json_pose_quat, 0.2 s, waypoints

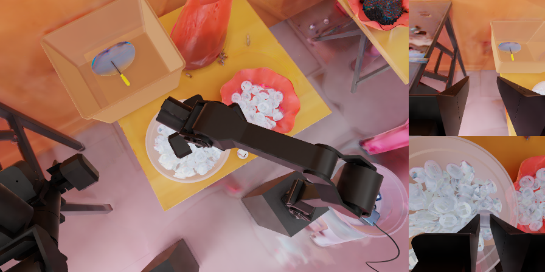R 293 -115 116, 25 -17 -95, -13 -98 14, 12. L 357 221 276, 77 -3 -64, -3 -100 1, 40. Camera 131 -5 796, 22 -13 -97, -54 -84 -1
{"right": {"position": [0.293, -0.115, 0.116], "rotation": [0.077, 0.987, -0.053, 0.132], "gripper": 0.012}, "left": {"position": [0.357, 0.221, 0.276], "rotation": [0.009, 0.906, -0.012, 0.424], "gripper": 0.040}}

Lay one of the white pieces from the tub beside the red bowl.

{"right": {"position": [0.293, -0.114, 0.131], "rotation": [0.077, 0.987, -0.053, 0.133], "gripper": 0.002}, "left": {"gripper": 0.041}}
